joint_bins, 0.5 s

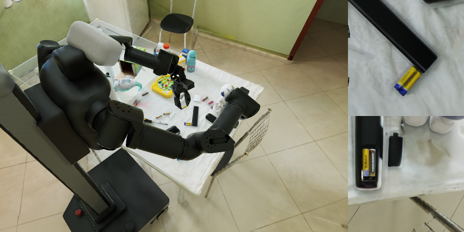R joints -58 -40 40 -66 -78 79 -22, 573 -329 106, 31 6 -95, 12 -99 -2, 47. L joints 107 168 90 -66 20 38 -54, 506 -50 61, -4 -35 -94, -99 15 -1, 42. Camera -128 -625 1090, 42 44 -80, 73 -68 1

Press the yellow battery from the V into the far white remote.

128 128 128 128 128 128 128 131 139 102 162 138 154 172 175 0
